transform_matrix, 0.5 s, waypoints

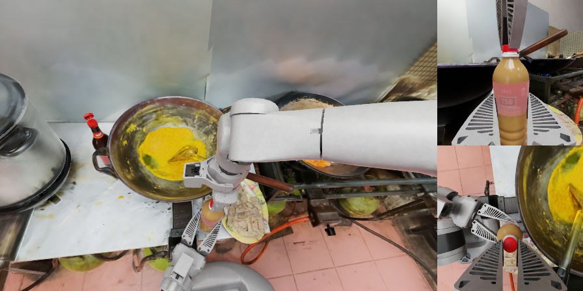R 445 45 274, 1 0 -100, 99 -14 1, 27. L 433 50 161, 82 -57 -5, -57 -82 0, 65. Camera 239 154 885, 55 -20 -81, -14 -98 14
right matrix: 0.139 0.990 0.006 0.445 0.990 -0.139 -0.001 0.045 0.000 0.006 -1.000 0.274; gripper: 0.027
left matrix: 0.043 -0.566 0.823 0.433 -0.024 -0.824 -0.566 0.050 0.999 0.005 -0.049 0.161; gripper: 0.065

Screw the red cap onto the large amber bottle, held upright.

right matrix: 0.256 0.967 0.003 0.445 0.967 -0.256 0.004 0.045 0.005 0.001 -1.000 0.272; gripper: 0.000
left gripper: 0.025
